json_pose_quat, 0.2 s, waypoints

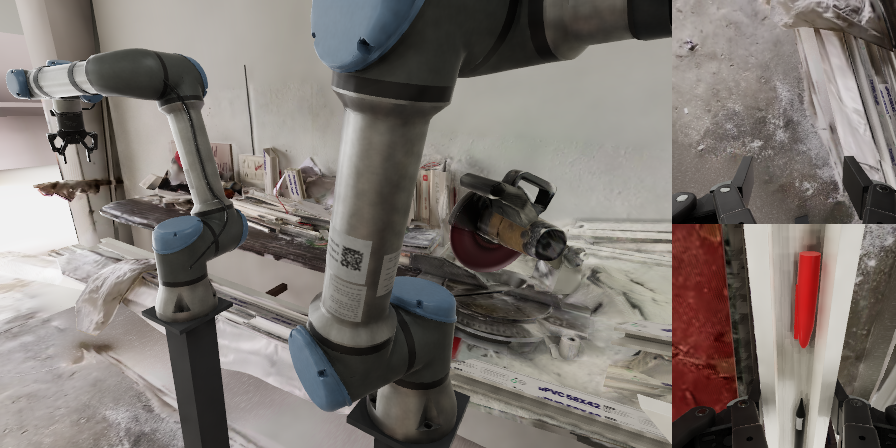R -340 -878 380, 2 -34 -94, 100 5 0, 43. L 79 980 342, 6 25 -97, 97 -26 0, 64. Camera -496 -484 501, 80 53 -29, 55 -84 0
{"right": {"position": [-0.340, -0.878, 0.380], "rotation": [0.123, 0.678, 0.715, -0.118], "gripper": 0.043}, "left": {"position": [0.079, 0.980, 0.342], "rotation": [0.079, -0.787, -0.603, -0.101], "gripper": 0.064}}

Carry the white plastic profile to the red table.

{"right": {"position": [-0.360, -0.899, 0.360], "rotation": [0.122, 0.680, 0.713, -0.119], "gripper": 0.003}}
